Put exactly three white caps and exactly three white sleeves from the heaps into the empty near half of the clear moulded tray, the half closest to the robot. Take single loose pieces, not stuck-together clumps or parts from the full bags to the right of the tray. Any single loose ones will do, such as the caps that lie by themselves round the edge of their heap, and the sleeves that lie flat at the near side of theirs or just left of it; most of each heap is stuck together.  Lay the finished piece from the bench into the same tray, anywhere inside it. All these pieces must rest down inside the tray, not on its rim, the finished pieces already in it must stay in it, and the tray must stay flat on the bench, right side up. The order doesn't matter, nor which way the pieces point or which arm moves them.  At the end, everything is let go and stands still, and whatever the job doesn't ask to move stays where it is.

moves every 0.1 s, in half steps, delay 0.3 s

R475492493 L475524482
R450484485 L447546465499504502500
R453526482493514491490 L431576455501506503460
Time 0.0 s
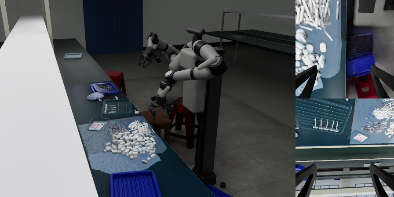C520 R490623743450583475538495408089e551619814 L522677642503600500593497537089e590589611

R470574484487526482490 L427588460503508503460
R490598492485538473484 L455582479502506501460
R497588497483546470490 L478566500502504501475
R501574498483548470486e519530501 L488532510504504501491
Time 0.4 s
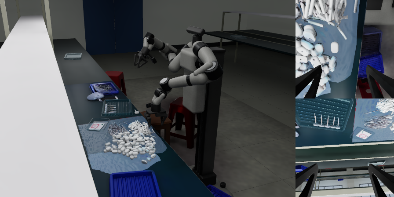C520 R481625741451584478531493405081e547616814 L513688633502600499593499536064e585596611

R502574501486550469492e513528500 L493510508
R499558504490552475487 L490494503
R494552504493554478492 L491492501
R503566503495554473487 L491494501
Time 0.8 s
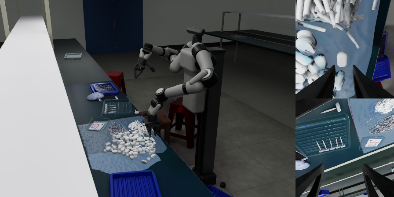C520 R480645739465592481495478403062e551621815 L509700632503600501594497534029e581604611

R507570503498552471492 L492494499
R507568503499552474487 L494494500
R507570503501552475492 L496496499
R505572498502552473500 L496498500
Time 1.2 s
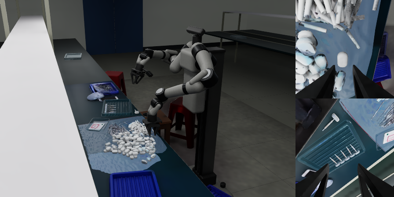C520 R478655740474595486454475415045e550622815 L509700632502600501594497534029e581605611

R507544494502528484500
R504512491
R500498494
R500498496
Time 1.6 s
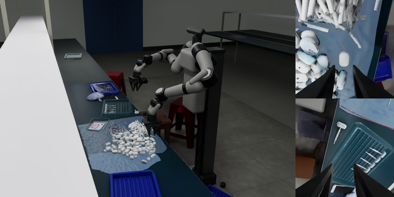C520 R479668741488599494422487438034e544618814 L508699632502600501594498534029e580604611

hold
hold
hold
hold
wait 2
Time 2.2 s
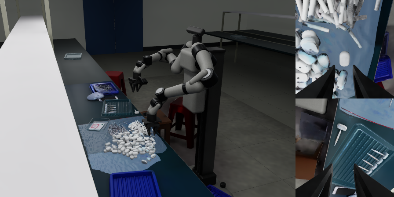C520 R479669741489599494422488439034e542618814 L508699632502600501594498534029e580604611

R505510493501506498500
R509520488499510497500
R506562489502528488492
R505554498504524491492
R507522498504506495500
R496496500
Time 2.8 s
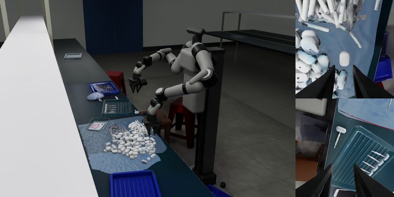C520 R479672739491599494418489445033e540617813 L508699632502600501594498534029e580604611

hold
hold
hold
R499510502505508493494
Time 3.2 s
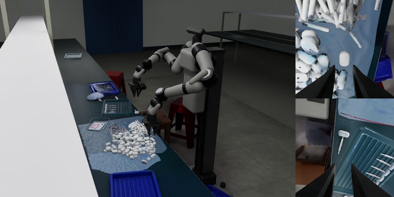C520 R480677739494600496414493450026e536615812 L508699632502600501594498534029e580604611

R499520502509514486494
R497542501507524488500
R493558502504530495500
R499574504503528499500e452478474
R497574503502522501500e451478471
R493556502501512503500
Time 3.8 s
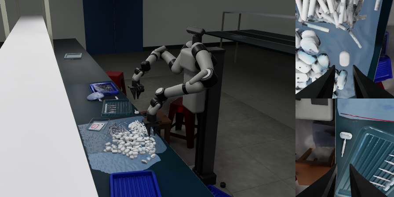C520 R480684739501600500408500461020e529612809 L508699632502600501594498534029e580604611

R489536502
R495522502
R505514504
hold
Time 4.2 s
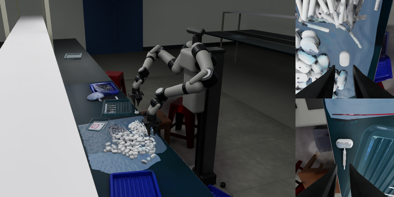C520 R479696739500600500404500473020e521609804 L508699632502600501594498534029e580604611

hold
hold
R499516502 L503514499499498502500
R501530503 L504526495497496501500
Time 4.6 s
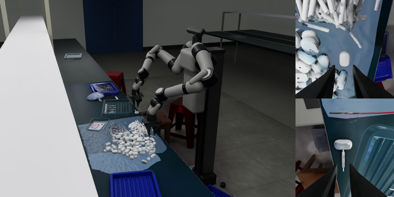C520 R480698739500600500404500473020e520608803 L508699632502600501594498534029e580605611

R503534503 L503536497
R502532501500502500500 L504538500
R502526501 L504530501
R502520501 L504522501
R500512500e480480484 L501514503
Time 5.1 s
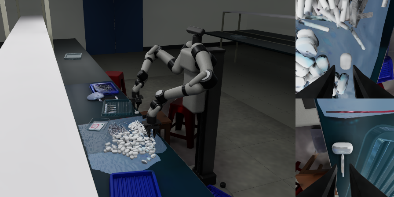C520 R479703740499600500403499474020e518607801 L508703631501600500594499535029e580607611

R502510501e481476482 L500512500
R500500500 L500500500
R500500500500500500500 L500500500
hold
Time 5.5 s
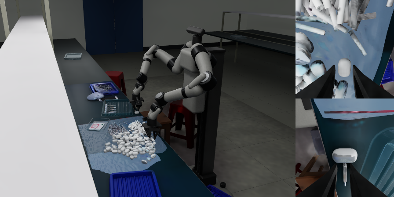C520 R480707740499600500403499475020e515606798 L509706631502600500594498535029e579609612

hold
hold
hold
hold
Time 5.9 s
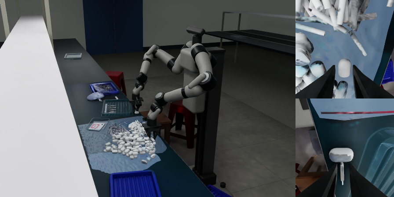C520 R479707739498600499403498474020e515606799 L509706631502600500594498535029e579609612

hold
hold
hold
hold
hold
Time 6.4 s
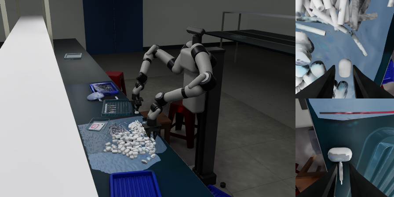C520 R479707739498600499403498474020e515606799 L508706631501600500594499535029e579609612

hold
R504502501 L502504501
R506502500501500496500 L504506501503500499500
R506502500e488484491 L503504503
R504500500e490484492
R496498499499498502480 L499500502501502498471
R495498496499498504480 L500500500501502498471
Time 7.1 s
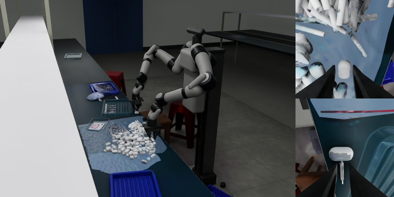C520 R480707740500600500403500475020e515606799 L509707631501600500594499535029e579609612

R495500496499498504493 L499498502501502498482
R495500496 L500498500501500498482
R497498497 L499498502500500500482
hold
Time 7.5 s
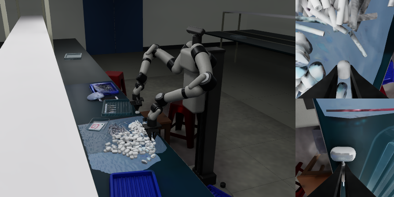C520 R481707740501600501403502475005e514605798 L509707631501600500594499535019e579610612

hold
hold
hold
hold
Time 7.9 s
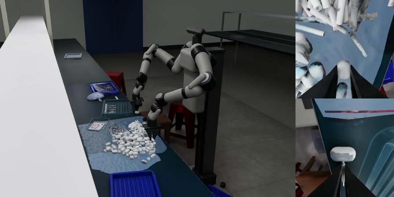C520 R480707740500600500403500474005e514605798 L509707631501600500594499535019e579610612

hold
R500494500
R500488500
R499464502
R499444504e499446502
R466438539e513438518 L501494498
R430438568 L501488498
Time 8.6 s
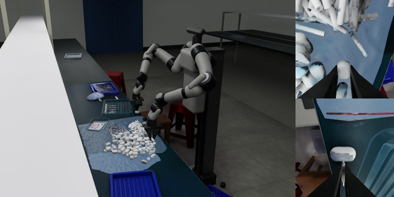C520 R480705739499600500404499473005e514603798 L509707631501600500594499535019e579609612

R409456590 L500464500
R403474594 L499442502
R404496601 L489430517502506501490
R413510600 L480428537501510503490
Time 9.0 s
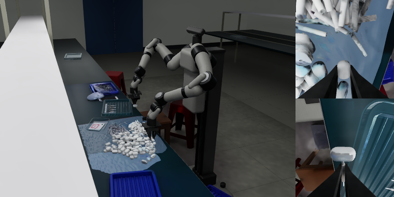C520 R474696749500600501404501473005e518595802 L508705632501600500594499535019e579608612

R445534573 L473448567501514503490
R478558552502504494496 L468468586500518504490
R509560522502500490496 L462482595502520505490
R513550516503502493496 L462490595503520503490
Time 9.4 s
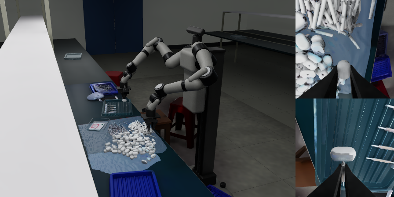C520 R453695768496600499404496474005e520594805 L506692636501600500595499531019e579602612

R503522503 L458492589502520505490
R497506501 L462496590502522505490
R497500503500502500514 L462498590502522507490
R497500503500502500514e491486490 L461498592500522506490
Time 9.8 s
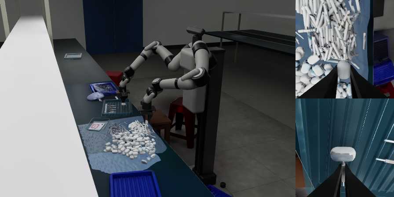C520 R453704772500600500404500474005e518600803 L499689655499600502598500518019e570605615

R497500503500502500512e489484489 L461498592500524504490
R500502504 L461498592502524505490
R493466502 L461498592502524507490
R495436502 L464498596502526507490
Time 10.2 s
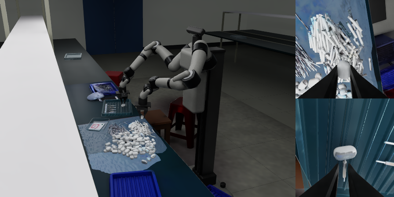C520 R453705772501600500403501474016e517599802 L492689673496600503600504503019e559609621

R502406518500500504510 L463496597502526507490
R510392536500500506510 L462496595502526507490
R509390557500500513530 L462498595500526506490
R494384566502496524526 L464498596500526506490
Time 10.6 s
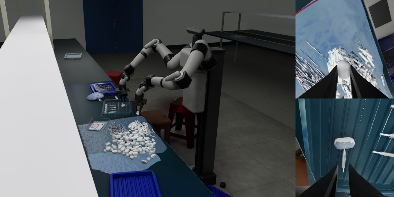C520 R453698774499600501403499474019e519593803 L485689691493600505599507486019e548613630

R497396588507498528540 L465496598502526507490
R512416599506500524527 L466496596502524507490
R517426598505502521525 L466500596500524506490
R516430600506502519512 L468502597500524504490
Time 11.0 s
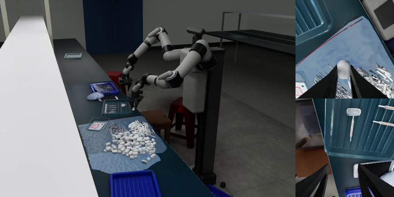C520 R456680787490600501404491474054e526572801 L477689709490599506595512470019e539615642

R509438585504502517507 L471502600500522504490
R508450565502502511500 L469500599500522504490
R507472533 L469504599502520505490
R505488515 L469508599503518503490
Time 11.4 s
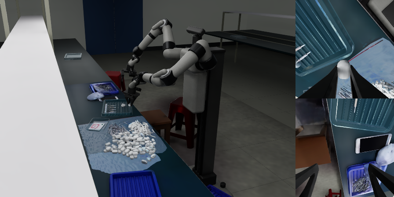C520 R460668805479598504406480473084e533558796 L470689726486599507588515455019e532616656

R502494505 L471522596503518503490
R502494505 L470528598502518505490
R502494505 L483546575503512503490
R504496506 L493554557506508502490
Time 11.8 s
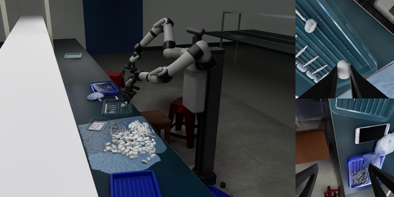C520 R460663810476597504406478473084e535555795 L463691744485599507581517444019e528617673

R502496505 L502546535506504500490
L505538515
L503518510e504520506
L502504511e503516497
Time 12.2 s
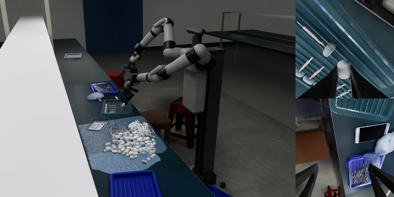C520 R461663811475597504406477473084e535555795 L458700756482598508576519437019e529618691

L505500508503502499514
L506504502501500498512
L504504501501500498510
L504504501
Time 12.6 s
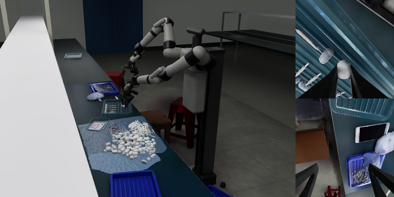C520 R461663811475597505406477473084e536555794 L458703756482598509576520438019e529621694

L504504501
hold
hold
hold
